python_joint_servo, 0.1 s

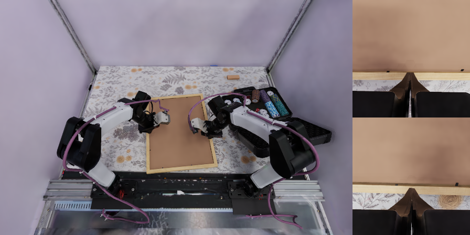R joints 27 92 57 -46 -24 -67, 237 -136 53, -6 43 -90, 99 12 -1, 0. L joints -23 96 60 -44 22 59, 273 157 49, 3 -41 -91, -99 -11 2, 0. Camera -121 11 854, 51 2 -86, 0 -100 -2
right.servo_j([0.475, 1.603, 0.994, -0.810, -0.425, -1.176])
right.gripper.move(0.000)
left.servo_j([-0.395, 1.671, 1.054, -0.772, 0.378, 1.024])
left.gripper.move(0.000)

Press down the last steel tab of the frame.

right.servo_j([0.494, 1.554, 0.941, -0.807, -0.388, -1.144])
left.servo_j([-0.348, 1.716, 1.124, -0.811, 0.383, 1.096])
